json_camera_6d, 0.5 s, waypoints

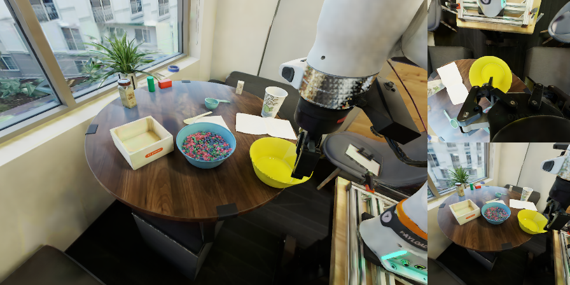R 190 41 398, 8 69 72, -40 68 -61, 87. Camera 413, 10 -74 -66
{"arm": {"position": [0.190, 0.041, 0.398], "rotation": [0.915, 0.238, -0.325, -0.395, 0.684, -0.612], "gripper": 0.087}}

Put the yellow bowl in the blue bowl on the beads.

{"arm": {"position": [0.178, 0.058, 0.398], "rotation": [0.940, 0.258, -0.225, -0.339, 0.785, -0.519], "gripper": 0.044}}
